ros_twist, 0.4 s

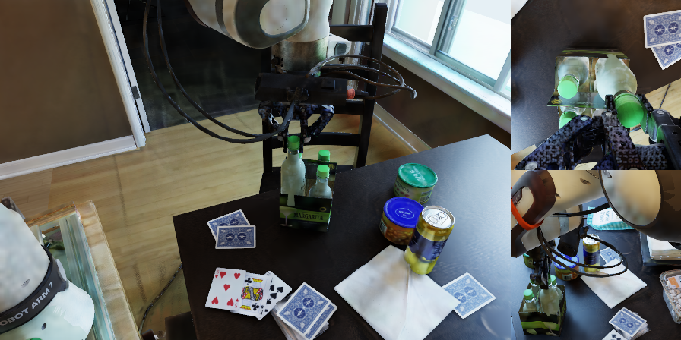R 496 34 219, -1 1 -100, -77 64 2, 25. Camera 162 -404 625, 37 66 -65, 85 -52 -4

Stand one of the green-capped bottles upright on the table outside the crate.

twist: {linear: {x: -0.011, y: -0.014, z: 0.086}, angular: {x: 0.00, y: -0.03, z: -0.01}}
gripper: {position: 0.000}
